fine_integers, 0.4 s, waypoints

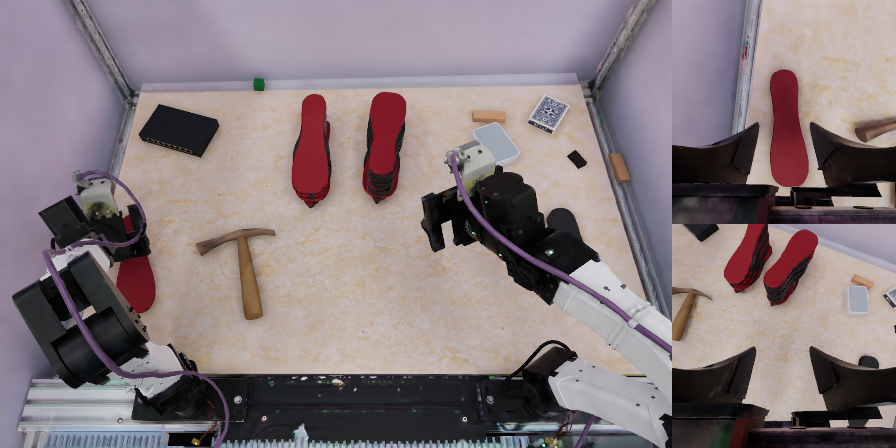R 278 -149 196, 77 37 -52, 43 -90 -1, 87. L 299 480 52, 68 13 -72, 18 -98 -1, 82. Camera -165 15 956, 49 3 -87, 1 -100 -3
27776,-14856,19592,-24975,-5599,-14018,8711,29872,47999,5212,-28329,-2453,-11375,8203

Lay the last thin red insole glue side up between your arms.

27770,-14858,19581,-24977,-5601,-14014,8760,29348,47815,2065,-27953,-3539,-11570,8196
